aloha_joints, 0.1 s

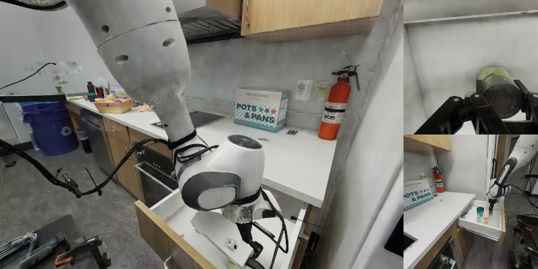R joints -24 28 -4 -133 7 162 -30, 446 -246 -120, 0 0 -100, 9 100 0, 41. Camera 164 -373 355, 71 60 -37, 64 -77 -1
[-0.423, 0.488, -0.068, -2.330, 0.123, 2.820, -0.517, 0.47]

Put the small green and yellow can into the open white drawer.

[-0.421, 0.486, -0.070, -2.332, 0.122, 2.820, -0.515, 0.93]
